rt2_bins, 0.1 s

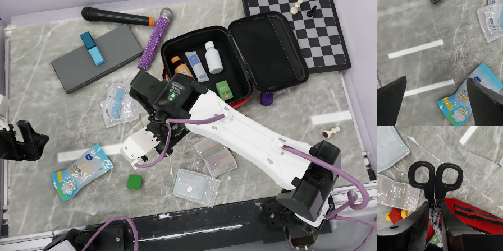R 252 27 148, -25 32 -91, 79 61 -1, 19. L 308 389 162, 66 -18 -73, -26 -97 1, 85. Camera 146 -5 767, 20 -2 -98, -14 -99 -1

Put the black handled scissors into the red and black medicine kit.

0 137 122 128 129 128 127 218 128 128 128 128 128 128 0
